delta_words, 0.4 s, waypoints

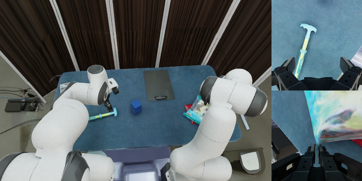R 506 1050 428, -45 79 -41, 64 61 47, 6. L -174 868 477, 0 100 -1, 55 0 -84, 85. Camera 1098, 1 83 56, 100 -1 0

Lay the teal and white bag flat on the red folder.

R up 1 tipaway 0 open 29 L right 0 open 1
